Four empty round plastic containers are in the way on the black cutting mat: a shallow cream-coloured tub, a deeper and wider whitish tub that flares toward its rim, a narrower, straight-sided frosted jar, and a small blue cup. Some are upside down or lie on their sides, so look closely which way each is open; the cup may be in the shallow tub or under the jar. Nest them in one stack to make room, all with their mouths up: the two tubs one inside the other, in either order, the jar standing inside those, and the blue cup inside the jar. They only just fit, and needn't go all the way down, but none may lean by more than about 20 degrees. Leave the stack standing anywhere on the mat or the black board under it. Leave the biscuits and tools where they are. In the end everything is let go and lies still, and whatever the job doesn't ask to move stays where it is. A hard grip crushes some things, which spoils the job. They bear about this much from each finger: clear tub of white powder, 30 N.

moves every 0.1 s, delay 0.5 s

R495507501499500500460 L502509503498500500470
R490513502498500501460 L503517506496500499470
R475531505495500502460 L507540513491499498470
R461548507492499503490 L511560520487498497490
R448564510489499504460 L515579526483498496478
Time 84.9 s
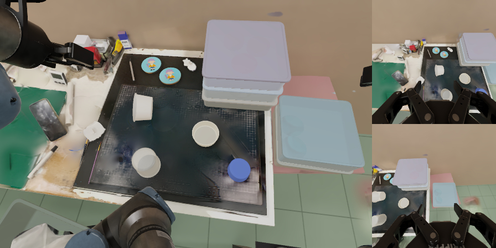C562 R591586313508587549599499486088 L436589334507588547599499488088

R439575512488499504466 L518591530481498495493
R434582512486499504479 L520599532479497495500
R431586512486499504479 L521603533478497494500
R429588512486499505491 L521605533477497494500
R428589512486499505500 L522606533477497494500
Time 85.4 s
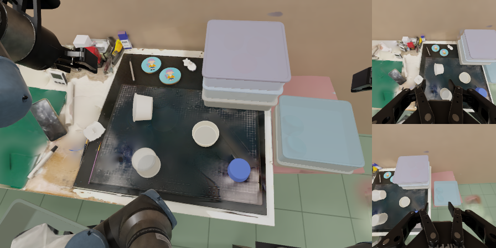C562 R586592314506589546599500486054 L437596337508591542599497489061

R428589512485499505500 L521601531478498495500
R428589512485499505500 L519595529480498495500
R428589512485499505500 L516577523484498496500
R429589512485499505500 L512559518488499497500
R429589512485499505500 L508538512492499498500
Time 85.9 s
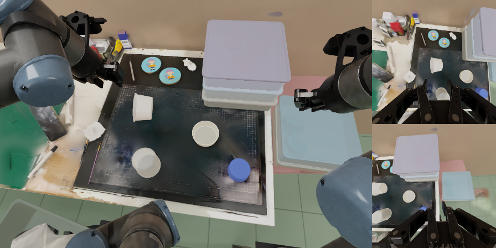C562 R567616318501594534599503487026 L442625347513597522599489493057

R429588511486498505500 L505523507495500499500
R433584511486498504500 L502512504
R437579510487499504500 L501506502
R449564508490499503500 L500503501
R460550506492499503500
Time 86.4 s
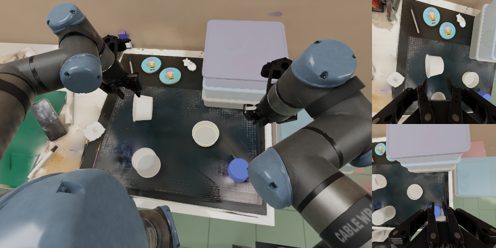C562 R545643322496598519599507487026 L448651355517598503599483498057

R473532504495500502500
R484519503497500501500
R491510502
R495505501
R497502501
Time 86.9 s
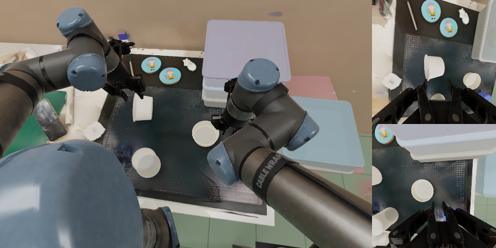C562 R526667326491599505599509488026 L449655356518598500598482498057

R498501501
hold
hold
hold
hold
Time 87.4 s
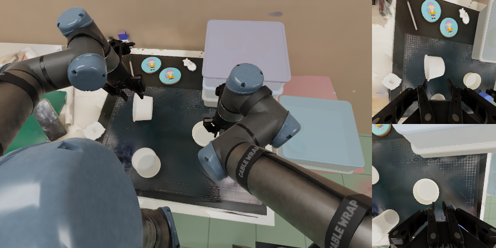C562 R521673326490599501599510487026 L449656356518598500598482498057

hold
R501507507 L501507507
R502514515 L501515514
R503525520 L501526518
R504534523 L501534519
R504535518 L504531514500500500483
R503535513 L507526509500500500483
R502526507 L519514504500500500467
R502519504 L529504502500500500467
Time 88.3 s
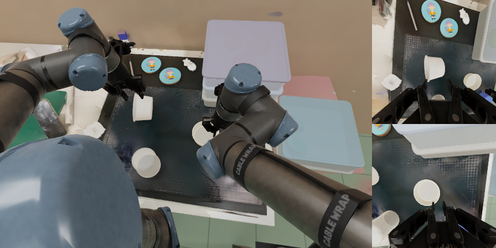C562 R521675328490599501599510487026 L449657357518598500598482498057

R502512501500500500474 L538504500500500500474
R502507500500500500474 L544506500499500500484
R502504499500500500474 L546512499499500500491
R502502499 L546518499
R502501499500500500487 L545523499
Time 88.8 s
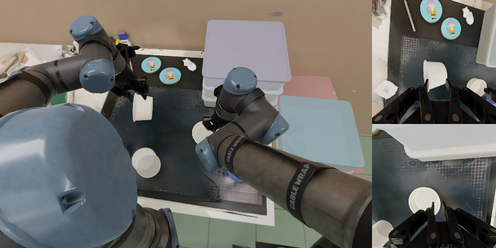C562 R521684333490599502599510487026 L450664361517598500598483498045

L545526499
L543529499
L542531499
L538530498
L534528498
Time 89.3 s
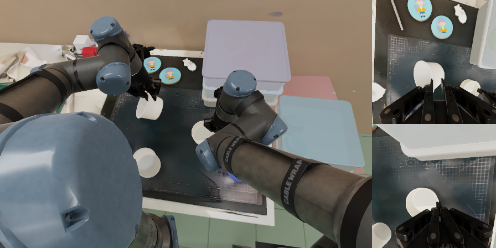C562 R521686333490599502599511487003 L463666362517599500598483498024

L524521498
L516514498
L509508499
L505505499
L502503499
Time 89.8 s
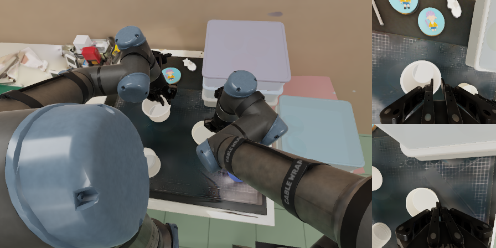C562 R522686333489599502599511487003 L475674361517599500598483498024

hold
hold
L498499500
L498498500
L498498500
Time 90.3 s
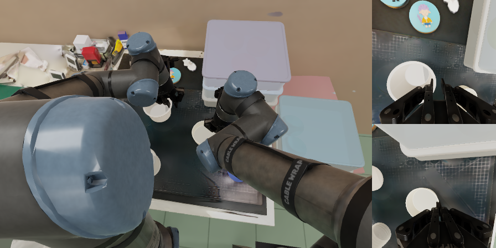C562 R522686333489599502599511487003 L480678361517598499598483498024

L498498501
L499498501
hold
hold
hold
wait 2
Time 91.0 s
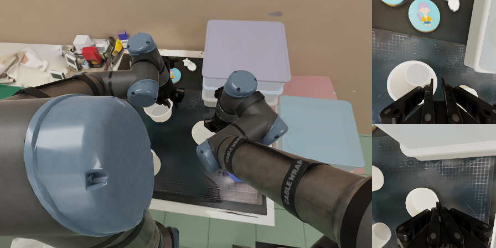C562 R522686333489599502599511487002 L480679361517598499598483498024

hold
L501491500
L501481500
L498468495500500500540
L495459491500500501540
R500489500 L484459473500501502540
R500479500 L473462456501502504540
R497452502499498500498 L461466436501504505540
R493426505500496500498 L452470420500504507540
R485409511500490500498 L446471410500505507527
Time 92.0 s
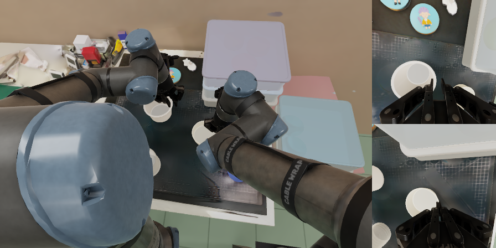C562 R522686333489599502599511487002 L480675361517598499598483498024

R478398516500485500498 L443472405500505508523
R465407525500475500498 L441472402500505508519
R455419532500468501498 L441473401500505508508
R439442544500456501498 L443475404500505508500
R426462554500447501498 L447476408500505507500
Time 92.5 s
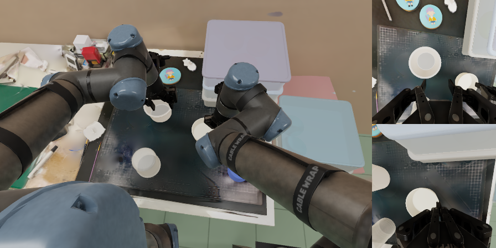C562 R521678333490599501599510489002 L471663347513599500599487496066

R419480559500442500498 L457482425500504506500
R417493561500441500498 L467486441500503505500
R425512554500447500498 L479492461500502503500
R433528548500453500498 L488496477
R449533536500464500498 L494499487
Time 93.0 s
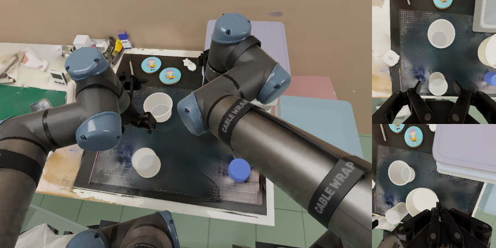C562 R511653342490599498598510516002 L453653319505600500599495490087

R461534526500473500498 L498500493
R475525516500483500498 L499501496
R485516510500490500498 L500501498
R491508505500495501498
R495503503
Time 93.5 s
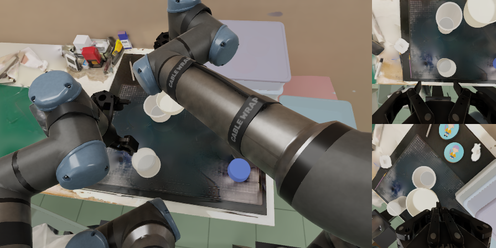C562 R488652359493599493574510566002 L443649303500600501599500487087

R496500501
R497499501
R498498500
R499498500
hold
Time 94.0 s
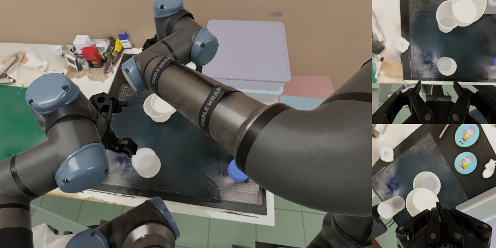C562 R481660364494599491561511579002 L443649302500600501599500487087

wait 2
R494503504 L504505499
R488507508 L508511497
R480512515499500500498 L516520494
R473519520 L523528492
R474523520498500500498 L527534490
R477527517 L530537489
R484530512 L528535490
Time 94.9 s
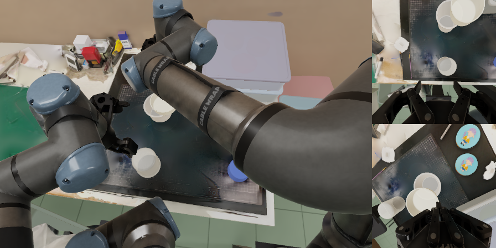C562 R480660365493599491560511579002 L443649302500600501599500487087

R490532507 L525531490
R495529504 L518522493
R498525502 L511514495
R500519500 L506508497
R500514500 L503504498
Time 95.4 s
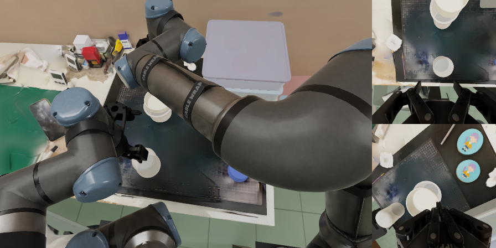C562 R473665370493599490560512579002 L450657299500600501599500487087

R501509499499500500514 L501502499
R501506499499500500512
R501504499499500500512
R501504500499500500512
R501503500
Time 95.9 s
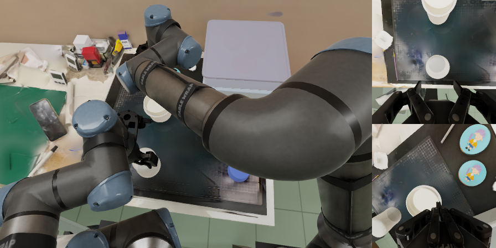C562 R471672372493599490560512579002 L455664297500600501599500487087

R501502500
hold
hold
hold
hold
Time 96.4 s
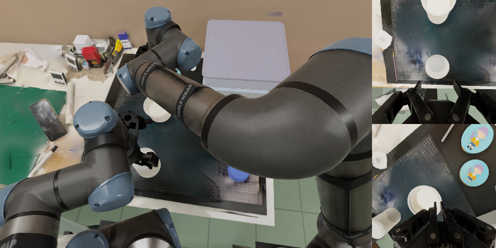C562 R471673371493599489560513579015 L455664297500600501599500487087

R500490501 L501509501
R500482500 L501517502
R504466498501500502512 L502533504
R507452495502500504512 L502546505
R521446486505500511512 L503544512
R534443477508501517511 L504539518
R549442466512502525500 L504528522
R559440459514502530500 L504518523
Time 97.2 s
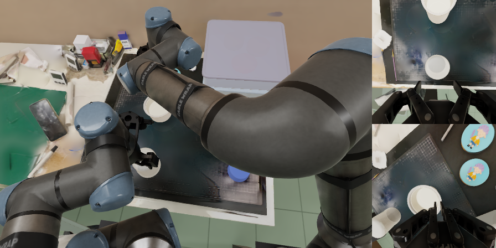C562 R472673371493599488560513579014 L455666297500600501599500487087

R566439453516502534500 L503511519
R570438450516502536500 L502505514
R572437448517502537500 L502502509500500500473
R573436447517502537500 L501501505500500500473
R574436447517502537500 L501500503500500500473
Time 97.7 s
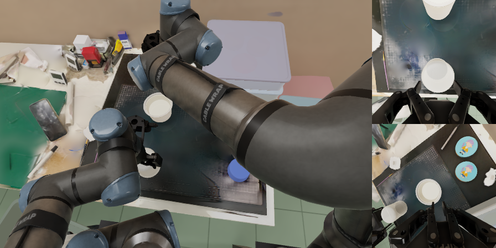C562 R479657367480598494559517579026 L456677301500600500599500487087

R574435447517502537500 L500500502
R570439450517502535500 L500500502500500500479
R565443453516502533500 L500500501500500500479
R552454461513502526500 L500500501500500500479
R540464469510501520500
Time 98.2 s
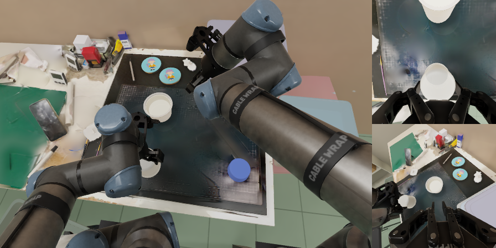C562 R499638353446583511553524581026 L457679305500600500599500487084

R526477479506501513500
R516486487504500508500
R508493493502500504500
R504496496
R502498497
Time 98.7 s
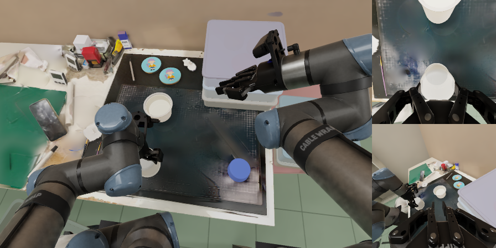C562 R519621339421557524546528584026 L457679306500600500599500487081

R501499498
hold
hold
hold
hold
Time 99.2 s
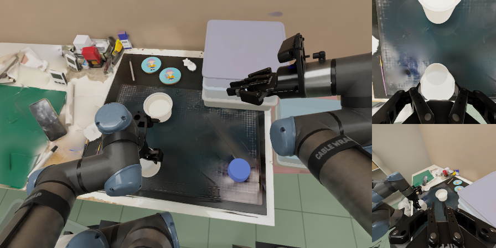C562 R524617335417549526544529585026 L457679306500600500599500487081

hold
R501502506 L500490500
R502504512500499501500 L500481500
R505507523499498502500 L503463502499500497490
R508509533499496503500 L506447504498500494490
R508509533499496503500 L516444512495500483490
R508509530499497503500 L524446518492500472490
R506506521499498502500 L536448528488500459490
R504504513 L544449535485500448490
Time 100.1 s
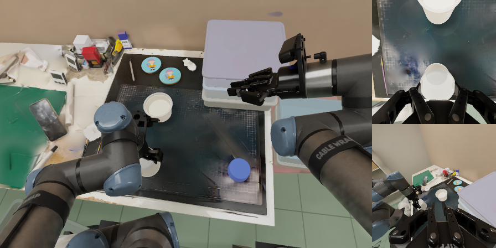C562 R525617335416548526543529585026 L457678306500600500599500487081

R502502507 L550448541482499441490
R501501504 L553446546481499436490
R501501502 L553444549480498434490
L553443550480498433490
L552443552480497432490
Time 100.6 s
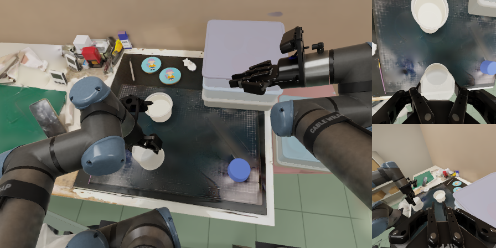C562 R527619344414546523540530586026 L462663309521598493597478487081

L551444552480497432490
L550445553479497433490
L550445553479497433490
L547449551480498438490
L544453549481498442490
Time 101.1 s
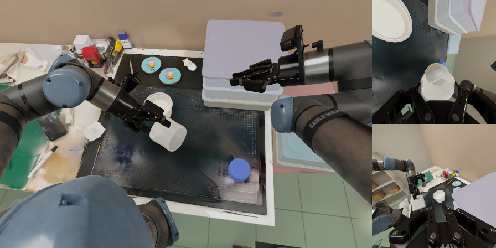C562 R527620345414546523539531586026 L479647321575561474563422498081

L535463541484498453490
L527472534487497463490
L518483524491497476490
L510490515495498486490
L505495509497499493490
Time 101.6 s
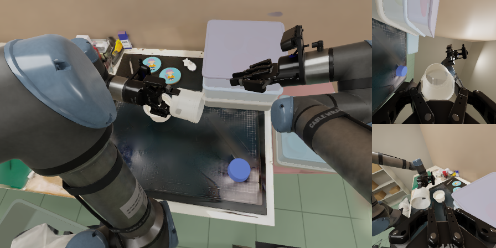C562 R528620345414546523539531586026 L495630335594492468498402518081

L502498505499500497490
L501500502
hold
hold
hold
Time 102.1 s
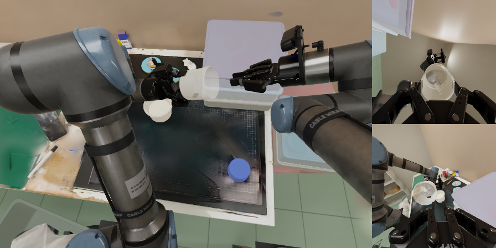C562 R528620345414546523539531586026 L503622344585455473463412530081

hold
hold
hold
R491496505
R483492509501501500500
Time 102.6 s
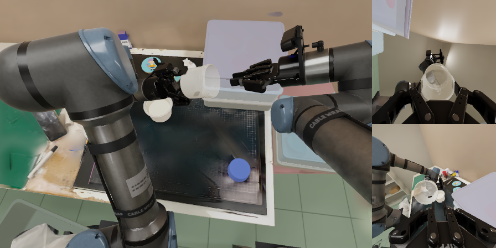C562 R527620345414546523539531586026 L503621344584453474461413530081

R472493513
R464495516501502500500
R465500515
R467505513
R476505510
R484505507
R491503504500501500474
R495502502500501500474
R497501501500500500474
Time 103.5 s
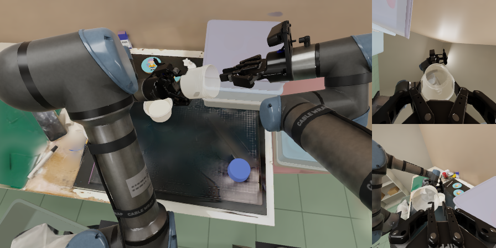C562 R520618348414546524540530586026 L503622344584453473461413530081

hold
R499501500500500500488
R500501500500500500495
R500501500500500500495
R500501500500500500495 L500499500500500499514
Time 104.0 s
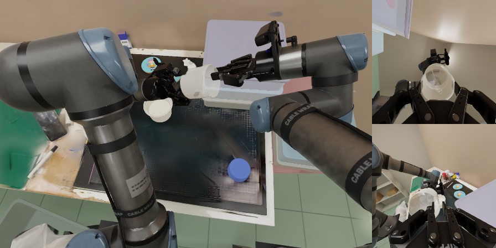C562 R515619350415546525541530586019 L503621344584454474462413530081

L501499500500500499507
L491505503500500500507
L482510505499500500507
L462516511500500501507
L445522516501501503500
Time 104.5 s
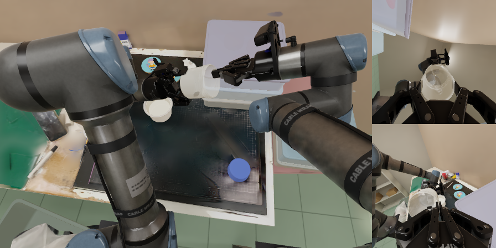C562 R514619351415545525541530586005 L503621344585454474461413530081

R495505502498500495496 L426513522503502508500
R488510505497500491496 L412503525506503513500
R471522511493500478496 L401493528508504518500
R456532518490500468496 L393485530509505522500
R442543523487500457496 L388480531510506524500
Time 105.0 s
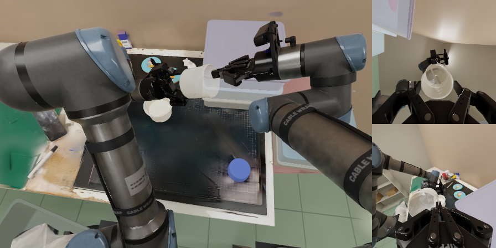C562 R514620351415545525541530586004 L499623346585454474461413530088

R433550526484499450496 L385478531510506525500
R428554527483499446496 L389478530510506525500
R425556527482499443496 L393479529510505524500
R429553526483499446496 L413483523508504519500
R433548524485499449496 L431488518506503515500
